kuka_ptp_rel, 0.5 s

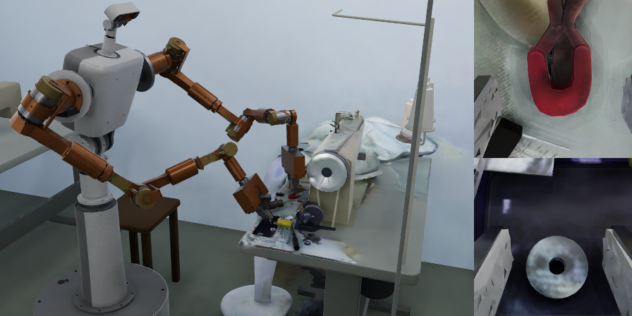R joints 160 -109 -111 -56 -14 80 46, 563 38 5, 60 0 -80, 0 -100 -1, 31. L joints 16 80 -51 -67 -43 100 -81, 599 246 40, 6 -3 -100, 53 -85 5, 42. Camera 1044 -1617 858, -32 88 -34, 94 34 0

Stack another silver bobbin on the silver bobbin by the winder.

R: PTP_REL {A1 0.52, A2 -0.02, A3 0.06, A4 -0.14, A5 -0.16, A6 1.11, A7 0.05}
R: GRIP(14.0)
L: GRIP(41.7)
